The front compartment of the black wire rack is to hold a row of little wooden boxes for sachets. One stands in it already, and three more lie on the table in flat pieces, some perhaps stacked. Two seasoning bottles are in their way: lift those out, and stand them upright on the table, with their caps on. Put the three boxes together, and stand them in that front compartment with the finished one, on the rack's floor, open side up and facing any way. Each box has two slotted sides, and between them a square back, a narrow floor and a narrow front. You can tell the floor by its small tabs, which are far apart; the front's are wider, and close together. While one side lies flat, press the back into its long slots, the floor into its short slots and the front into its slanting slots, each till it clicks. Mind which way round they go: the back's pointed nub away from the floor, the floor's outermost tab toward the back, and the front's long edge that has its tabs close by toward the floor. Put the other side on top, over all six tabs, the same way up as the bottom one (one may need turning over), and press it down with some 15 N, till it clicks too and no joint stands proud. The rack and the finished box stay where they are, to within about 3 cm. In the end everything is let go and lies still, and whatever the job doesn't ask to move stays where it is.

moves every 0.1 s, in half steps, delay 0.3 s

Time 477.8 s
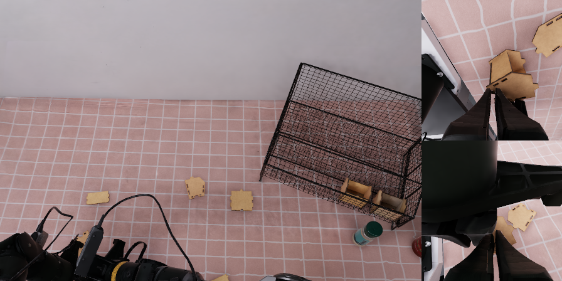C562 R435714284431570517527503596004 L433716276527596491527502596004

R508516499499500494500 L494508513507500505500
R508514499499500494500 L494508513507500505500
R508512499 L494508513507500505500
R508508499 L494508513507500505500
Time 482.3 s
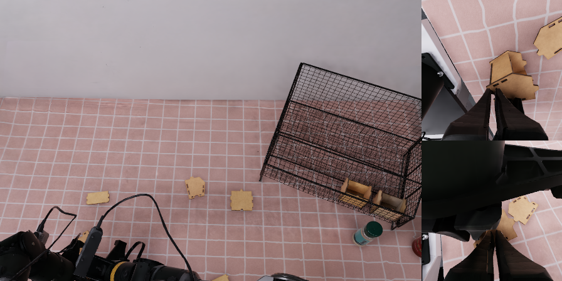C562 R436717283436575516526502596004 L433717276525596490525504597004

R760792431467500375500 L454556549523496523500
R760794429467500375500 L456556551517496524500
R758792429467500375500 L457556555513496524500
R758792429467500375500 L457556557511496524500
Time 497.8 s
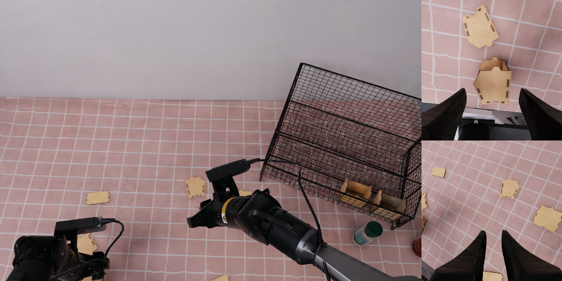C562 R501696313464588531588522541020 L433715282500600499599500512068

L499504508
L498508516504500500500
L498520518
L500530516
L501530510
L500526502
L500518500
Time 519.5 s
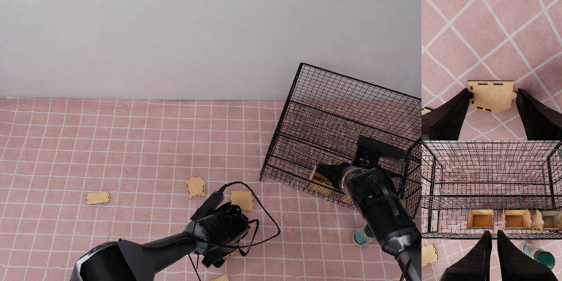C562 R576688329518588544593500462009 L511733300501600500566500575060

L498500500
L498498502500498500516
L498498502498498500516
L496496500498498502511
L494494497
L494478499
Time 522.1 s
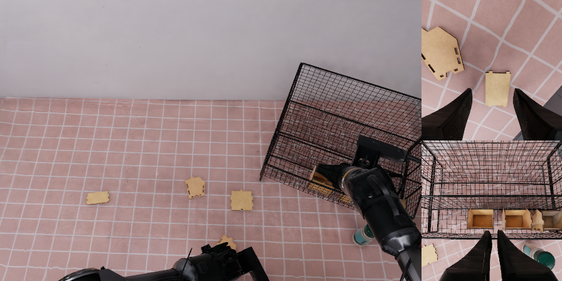C562 R576688329518588544593500462009 L507730279497600500540501408052

L508486497
L506488497
L504492497
L504496498
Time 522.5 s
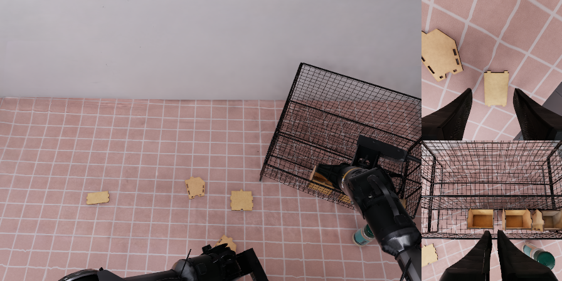C562 R576688329518588544593500462009 L507729279498600500539501408052

hold
hold
hold
L502506500
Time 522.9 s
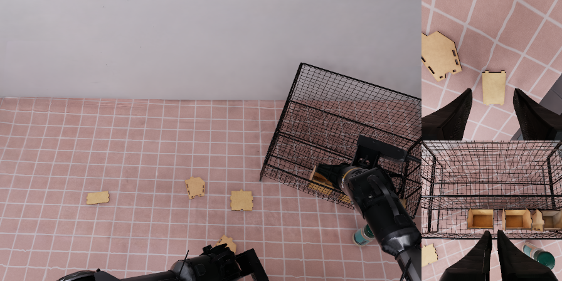C562 R576688329518588544593500462009 L508728278500600500539500408052

L502514498
L504524498500498502490
L502532498500498502490
L500532500500498502495
L498528500
L496522500
L494518497
L494514497
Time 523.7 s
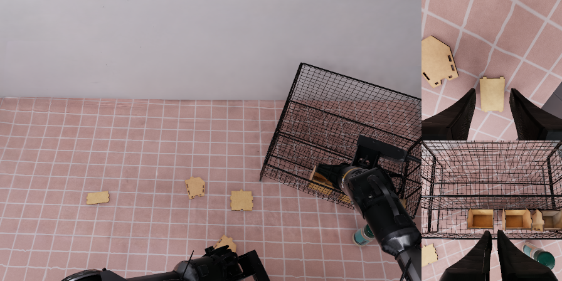C562 R576688329518588544593500462009 L509731279501600501538500408043

L492512497
L492512499
L492514499
L494512499
L496506500
hold
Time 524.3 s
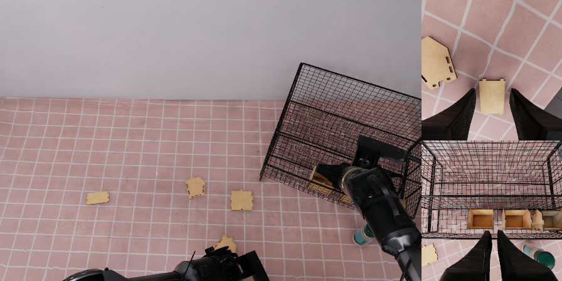C562 R576688329518588544593500462009 L509732278500600500538500408043

hold
L498502500500500500480
L498502500500500500480
L498502500500500502489
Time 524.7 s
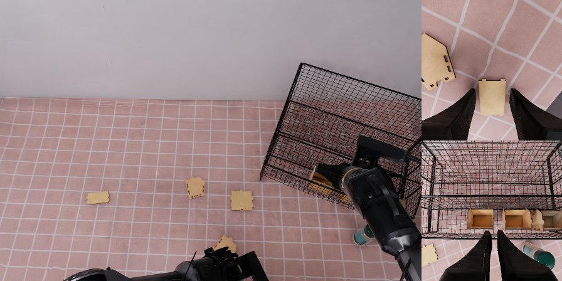C562 R576688329518588544593500462009 L508733278500600500539500408043

L498502500500500502491
L498502502500500502491
L498502502500500502491
hold
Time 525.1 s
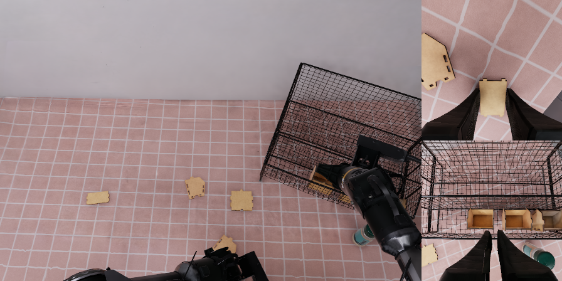C562 R576688329518588544593500462009 L508733278500600500539500408032

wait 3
L500488500
L500476500
L500468500
L500460502
L503464504
L505468505
L507474505
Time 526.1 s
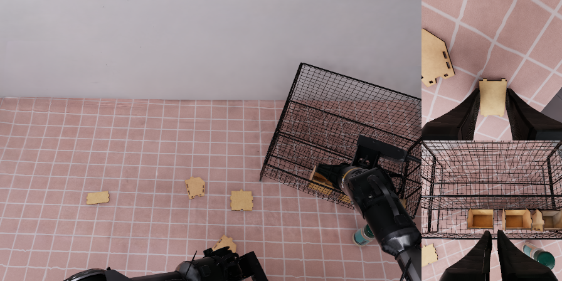C562 R576688329518588544593500462009 L507732277497600499540500408032

L507476505
L507478505503502494490
L507478505503502494490
L507482505
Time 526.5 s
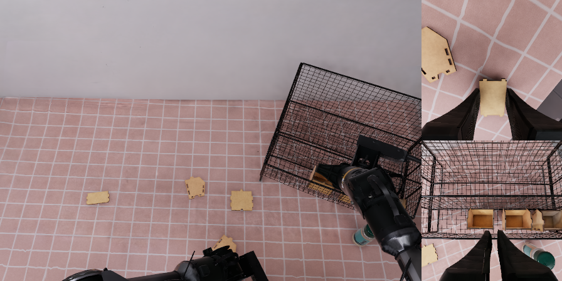C562 R576688329518588544593500462009 L507730277497600499540500408032

L504488502
L502494502
hold
hold
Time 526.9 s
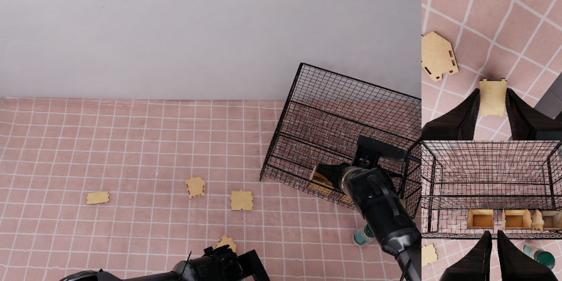C562 R576688329518588544593500462009 L508728278499600499540500408032

hold
L495494507494482497490
L492486515489466493490
R475498493503494506511 L487474525479438487490
R449498486505490513511 L485464526470416480490
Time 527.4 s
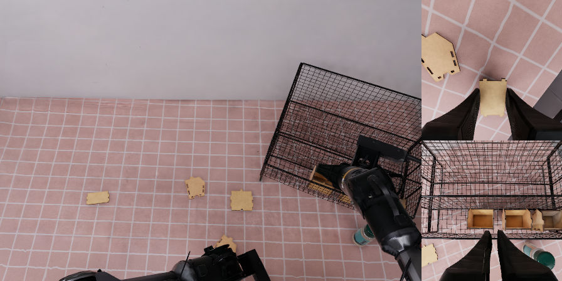C562 R576688329518588544593500462009 L508727278499600500540500408032

R405496470509480525506 L481458528462400477490
R372494460510472533500 L478458530458394477490
R350492456509470539500 L478458532455392476490
R345490453507468541500 L478456532453392476490
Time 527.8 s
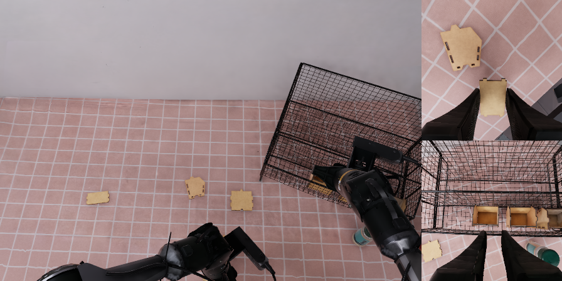C562 R572688328513588545594503466019 L506722284509599492567488426032

R345490453505470543500 L480456530451398474490
R347490451501470542500 L482456530451402474490
R347490451497472540500 L484454532449402472490
R347488451495474540500 L484452536447400469490
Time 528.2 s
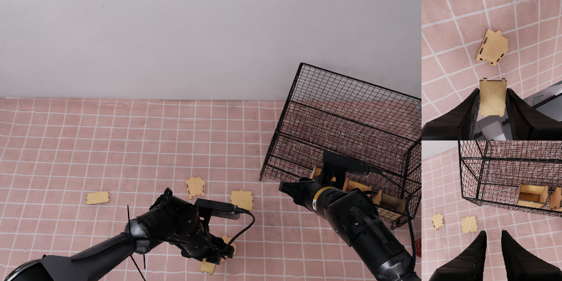C562 R545687320484586548595526485019 L502714292533593482593465488032

R345490451491476537500 L483450540444400467490
R342490455487480537500 L483448542442400463490
R367490464488484531500 L483448542442406461490
R394492473491488525500 L483448542443410459490
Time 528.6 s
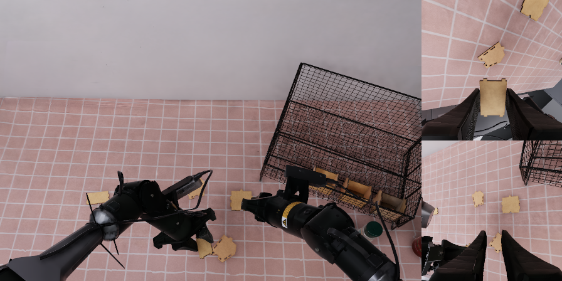C562 R521685311460582541589545499019 L498706299556581484576456547032

R437494486494494515500 L485454537450426462490
R468496496499498508500 L490462531458440467490
R488498503 L496476516472464479490
R491498505 L502488504483482488490
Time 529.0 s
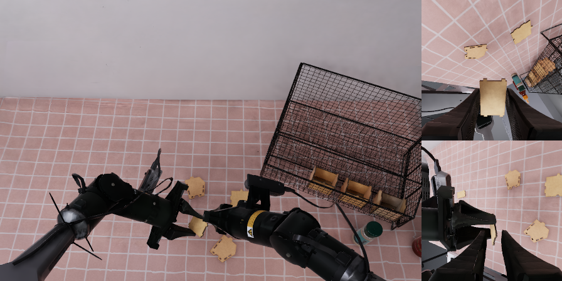C562 R502685305446578532582557502019 L494698307576565498533464587032

R493500505 L502496496491492493490
R493500505 L503500494493496495490
R495500505 L502500496495496495490
L504500497495498495490
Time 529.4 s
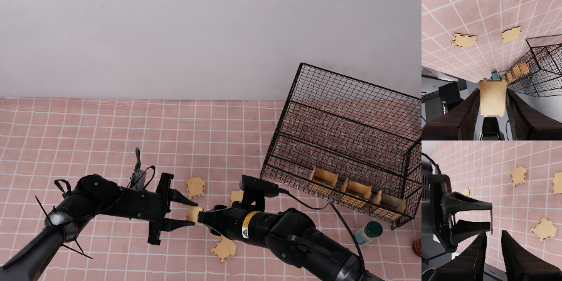C562 R501684305445577532582557502019 L494695310581559503517471594032

L504500497
hold
hold
hold
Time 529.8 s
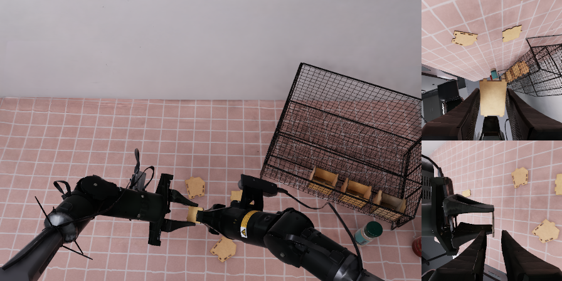C562 R501684305445577533582558502019 L494695309582558503516472595032

hold
R496506503
R491514507
R482526514
R474536517
R476534513
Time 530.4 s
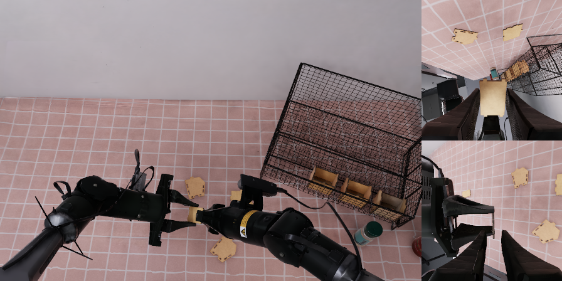C562 R500685306445577533582558502019 L494695309582557503516473595032

R479526510
R488514503
R494506499
hold
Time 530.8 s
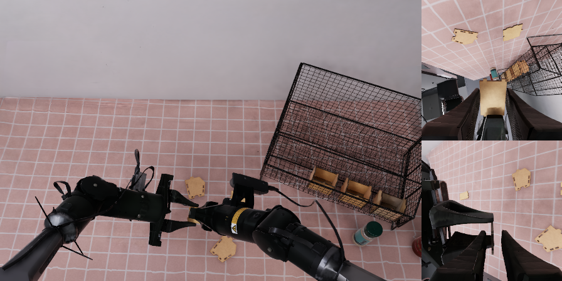C562 R497691309445577533582557502019 L494695309582557503516473595032

hold
hold
hold
R498502496500500500481
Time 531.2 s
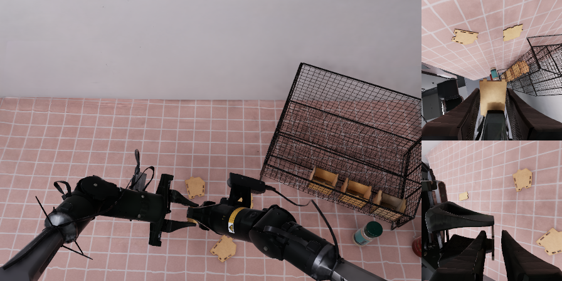C562 R496691309445577534582557503019 L494695309582557503516473595032

R500500498500500500481
R500502498500500500493
hold
hold
hold
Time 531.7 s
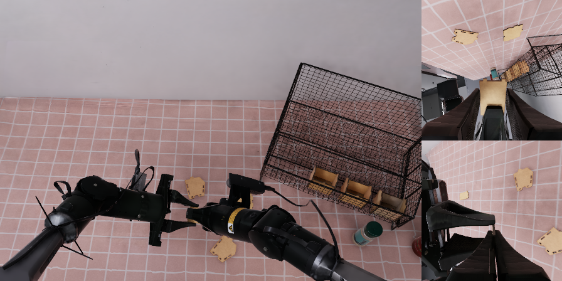C562 R496691309445577533582557503002 L494695309582557503516473595032

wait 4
L500500500500500500520
L500500500500500500520
L500500500500500500513
hold
hold
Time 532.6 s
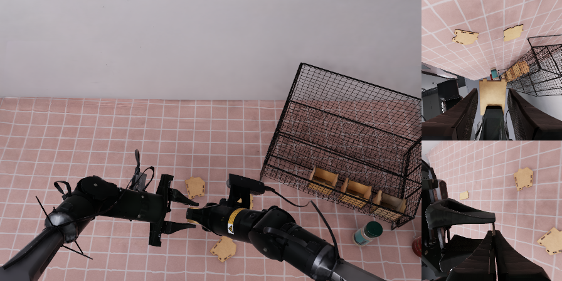C562 R496691309445577533582558503002 L494695309582557503516473595044

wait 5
R507514493502486486499 L486490500
R512528483503474472499 L470480500
R524556469503446446499 L440470513502492500500
R533576458503424426499 L416464526504486502500
R538584452500410419499 L417470538506480503500
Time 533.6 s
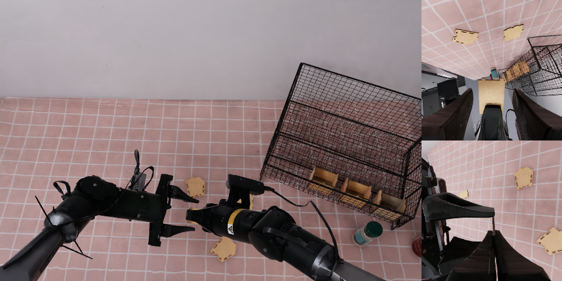C562 R497693308447579531584554507002 L493694309582557503515474595050

R540584450496406419499 L426480541506478503500
R540580456491412426499 L454488527504486502500
R537578462488416432499 L476490513504494502500
R527562477491444455499 L492492503
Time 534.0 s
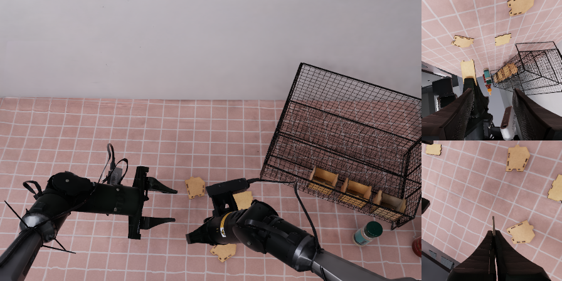C562 R502705301472595512587519546002 L480690314582556512504474596050

R516546488495468475499 L496492502
R506524497499488490499 L496494502
R504510500501494494499 L496494502
R502506502 L496494500
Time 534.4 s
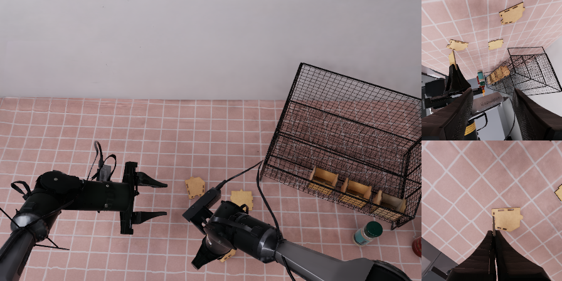C562 R506715296496600501569502573002 L478690316581556514501474596050

R502504502 L498496500
R502504500
hold
hold
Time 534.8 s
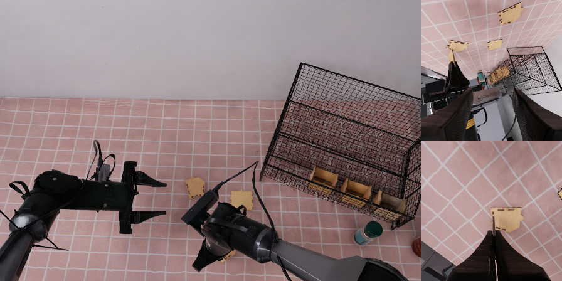C562 R506717296499600501567500574002 L478689316581557515502472596050

hold
hold
R500498502
R500496502498500500499
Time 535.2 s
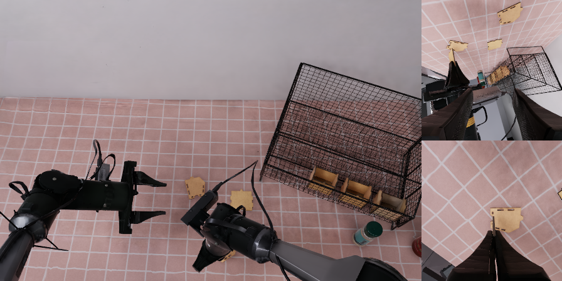C562 R506717296499600501566500575002 L478689316581557515502472596050

R500500504
R500506504
R500514502
R500520502
R500520502
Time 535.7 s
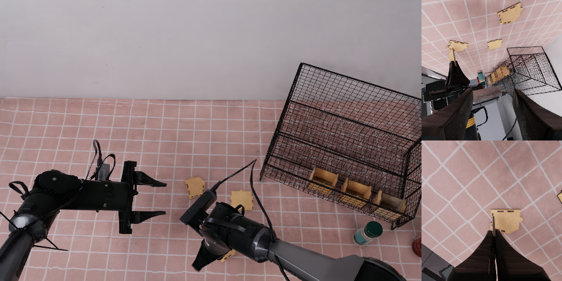C562 R506718296500600501565499576002 L478689316581557515502472596050

R500520502
R502516500
R502514500
R502510500
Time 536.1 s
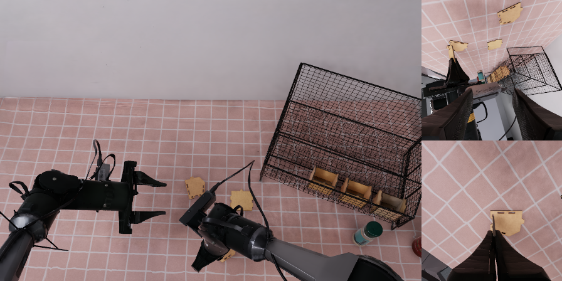C562 R506720296500600500565499576002 L478689316581557515502472596050

R502508500
R504506500
R504504500
R502504500
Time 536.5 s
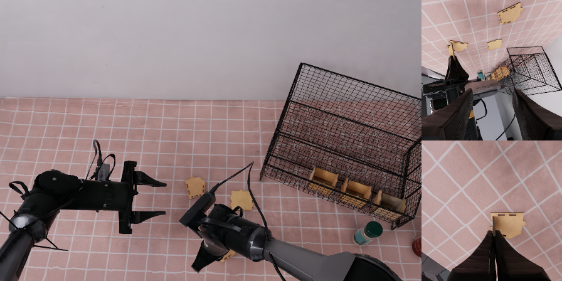C562 R506721296500600500565499576002 L478689316581557515502472596050

hold
hold
hold
hold
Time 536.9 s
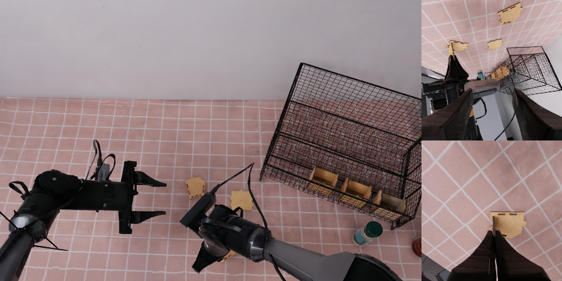C562 R506722296500600500565500576002 L478689316581557515502472596050

R506506501500500498499
R512514497498500496499
R534538486492500485499
R555562474485500476499
R577584463478500465499
R594604453471500456499
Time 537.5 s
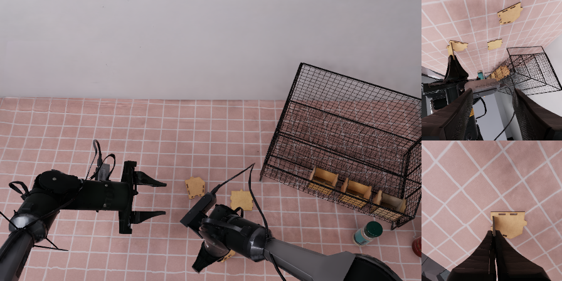C562 R506722296500600500565500576002 L478689316581557515502472596050

R599608452469500454499
R601608450470500452499
R599608450470500452499
R599610450470500452499
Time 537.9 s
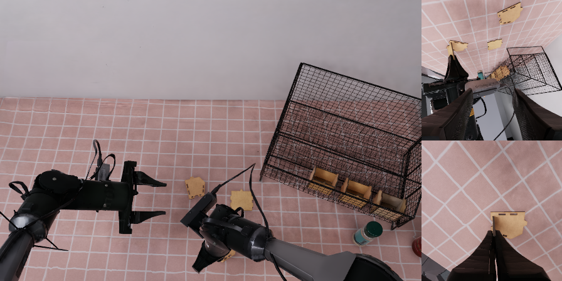C562 R506722296499600499566501575002 L478689316581557515502472596050

R599612450470500452499
R599612450470500452499
R601612448470500452499
R603612446469498454499
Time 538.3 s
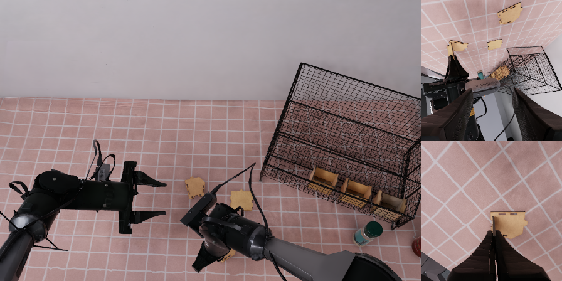C562 R506722296500600499566501575002 L478689316581557515502472596050

R605610444471498454499
R608610441471498454499
R610608439473498454499
R612606437473498454499
R589584450478498463499
R565560462485498474499
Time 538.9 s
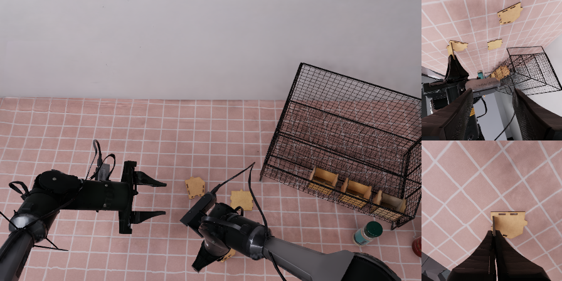C562 R506722296500600499566501575002 L478689316581557515502472596050

R535528480492498485499
R502496496500498496499
R498494500500498496499
R496490500500496496499
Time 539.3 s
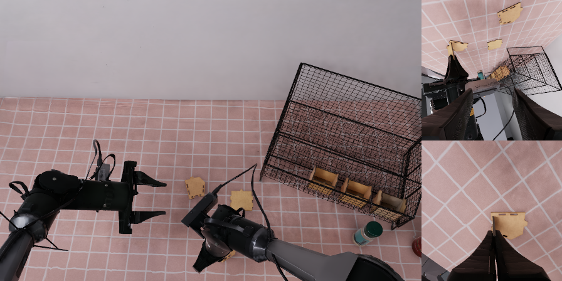C562 R506722296498600500566501575002 L478689316581557515502472596050

R498492498
R498496498
R500496498
R498496498
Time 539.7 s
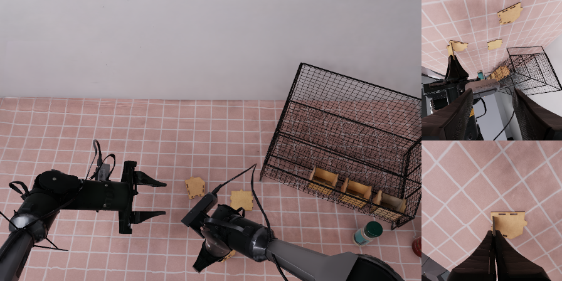C562 R506722296499600500566501575002 L478689316581557515502472596050

R498496496
R498496496
R500496498
R500498498
hold
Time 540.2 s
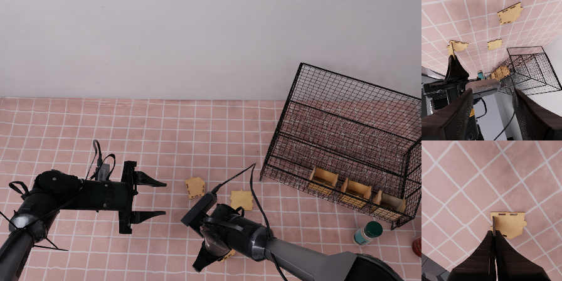C562 R506722296499600500566500576002 L478689316581557515502472596050

hold
hold
hold
hold
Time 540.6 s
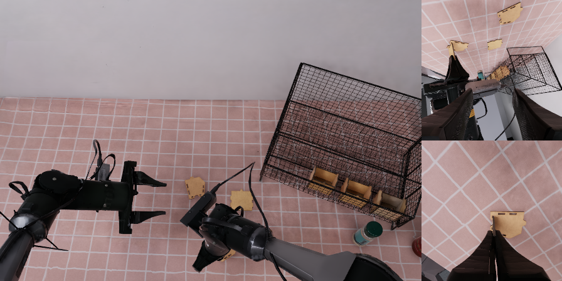C562 R506721296500600500565500576002 L478689316581557515502472596050

R500496500
R502492502
R500484500
R498478500500502502499
R494478497
R493478495500504504499
R493482495502504504499
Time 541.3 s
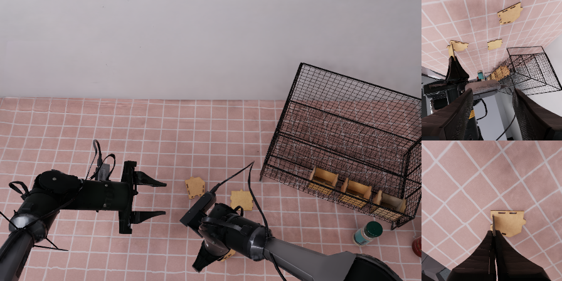C562 R506721296501600500565500576002 L478689316581557515502472596050

R494486497502504504499
R496488498
R498488500
R498490500
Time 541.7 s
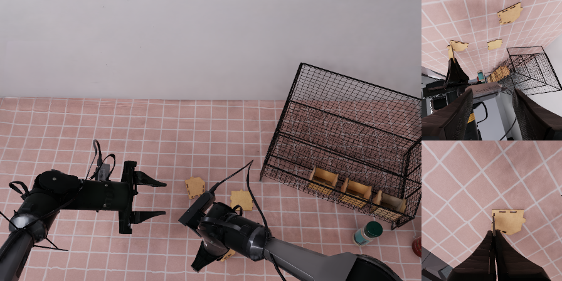C562 R506719296501600500565499576002 L478689316581557515502472596050

R498490500
R498492500
R498496500
hold
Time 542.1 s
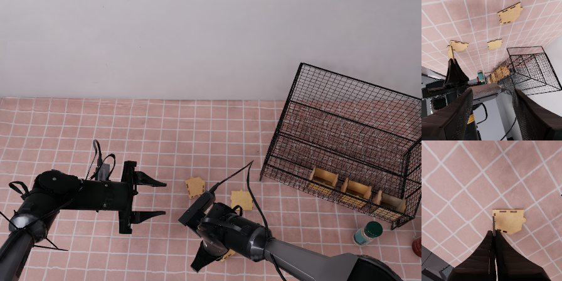C562 R505719296501600500565500576002 L478689316581557515502472596050

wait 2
R500498500
R502498502
R503496504
R503494504498502500499
R503498504
R505504507
R503512508
R501520508
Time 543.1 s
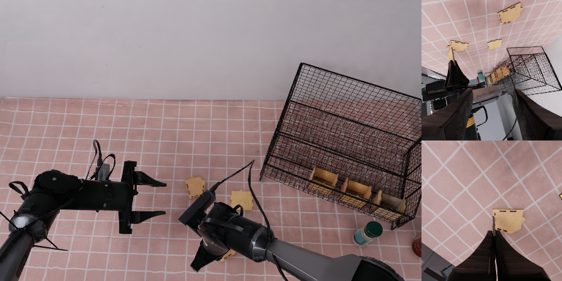C562 R505717296500600500566500575002 L478689316581557515502472596050

R501524506
R503528504
R503528504
R506526503
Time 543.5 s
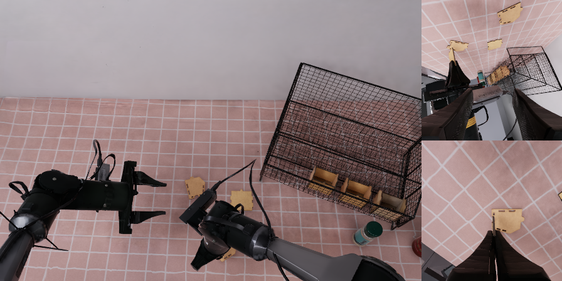C562 R505718296499600500567500574002 L478689316581557515502472596050

R504522502
R504518502
R504516502
R504516502
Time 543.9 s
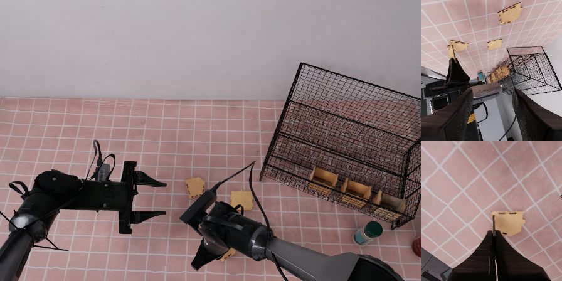C562 R505719296499600500567500574002 L478689316581557515502472596050

R504516502
R504514502
R504508502
hold
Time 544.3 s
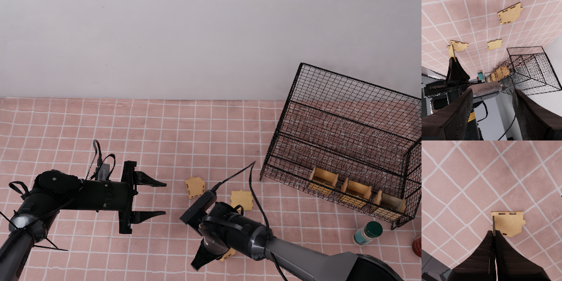C562 R506721297500600500567500574002 L478689316581557515502472596050

hold
hold
hold
R506508497498500498499
